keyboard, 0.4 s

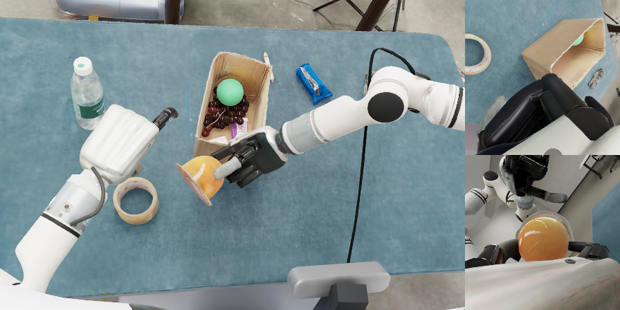R 63 648 286, -85 -10 -52, -34 85 40, 59, tips -5 90 125, -20 137 149, -16 82 75, -38 83 72, -49 78 67. L -32 613 318, 47 79 39, 51 -60 62, 94, tips 10 70 137, 33 153 146, 25 75 72, 42 70 77, 58 68 66. Camera 880, 14 89 44, 99 -15 0

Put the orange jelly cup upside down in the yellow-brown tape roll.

R> d4 f12 s4 k13 e7 j8 x46 L> d31 f11 s37 i6 e5 l4 z7 index 0 1 0
